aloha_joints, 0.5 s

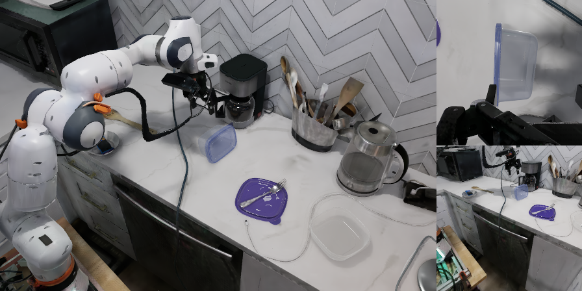R joints 5 20 3 -82 -14 102 8, 674 43 185, 2 -22 -97, -5 97 -22, 83. Camera -45 -733 1055, 51 50 -70, 70 -72 0
[0.095, 0.355, 0.060, -1.424, -0.253, 1.784, 0.146, 0.99]

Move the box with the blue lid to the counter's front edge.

[0.112, 0.463, 0.042, -1.269, -0.294, 1.703, 0.211, 1.00]
